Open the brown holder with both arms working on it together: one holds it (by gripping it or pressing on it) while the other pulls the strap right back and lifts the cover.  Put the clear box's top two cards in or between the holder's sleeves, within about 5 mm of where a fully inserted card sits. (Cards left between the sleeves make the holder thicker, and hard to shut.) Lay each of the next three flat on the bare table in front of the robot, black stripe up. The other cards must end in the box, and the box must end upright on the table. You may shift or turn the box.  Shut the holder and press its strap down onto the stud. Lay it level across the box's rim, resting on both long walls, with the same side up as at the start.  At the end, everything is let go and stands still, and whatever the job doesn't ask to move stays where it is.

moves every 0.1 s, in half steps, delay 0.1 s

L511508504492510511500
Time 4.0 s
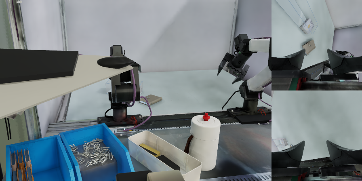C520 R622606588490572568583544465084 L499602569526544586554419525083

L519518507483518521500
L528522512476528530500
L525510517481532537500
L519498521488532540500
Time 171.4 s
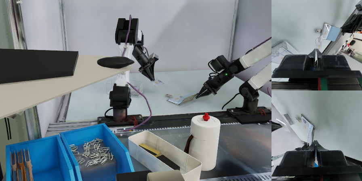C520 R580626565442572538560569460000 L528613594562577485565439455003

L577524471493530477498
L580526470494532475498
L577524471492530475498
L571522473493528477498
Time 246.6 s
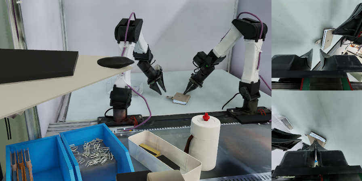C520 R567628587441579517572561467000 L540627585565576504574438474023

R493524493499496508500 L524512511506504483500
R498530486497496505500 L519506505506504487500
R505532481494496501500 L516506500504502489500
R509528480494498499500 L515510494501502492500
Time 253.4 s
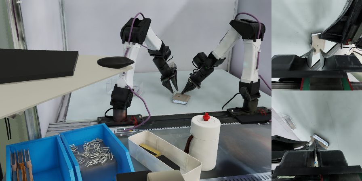C520 R565629589437575520570566471000 L556623582555584503580449467023

R517532493496504488500 L515506490498504516494
R519532493496504488500 L510516488495502519494
R519532495496504488500 L503524490492500517500
R519532495496504488500 L497532490492498513500
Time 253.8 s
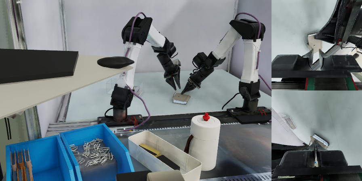C520 R565629589437575520570566471000 L559620582551586505581454464018

R517532493496504488500 L492534489491498509500
R519532493496504486500 L495530491493498507500
R519532493496504486500 L495528491493500507500
R519532493496504488500 L497528490493500507500
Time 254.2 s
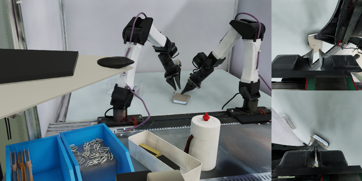C520 R565629589437575520570566471000 L559621582549587505582456464018

R519532495496504488500 L497526490493500505500
R519532495496504486500 L499520492494500503500
R519532493496504486500 L499510494
R519532493496504486500 L499504496
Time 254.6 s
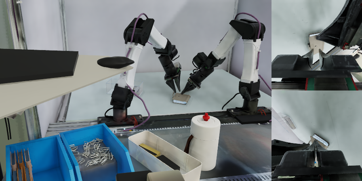C520 R565629589437575520570566471000 L558624581547588502583457466018

R519532495496504486500 L499502496
R519532495496504488500 L499502496
R519532495496504488500 L499502496
R519532493496504486500
R519532493496504486500
R519532493496504486500
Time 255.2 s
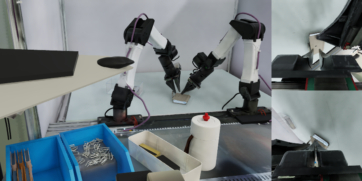C520 R565629589437575520570566471000 L558624581546589502584457466018

R519532495496504486500
R519532495496504486500
R519532495496504486500
R519532495496504486500
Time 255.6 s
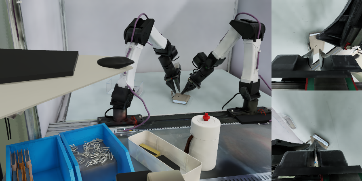C520 R565629589437575520570566471000 L558624581546589502584457466018

R519532495496504486500
R519532495496504486500
R519532495496504486500
R519532493496504486500
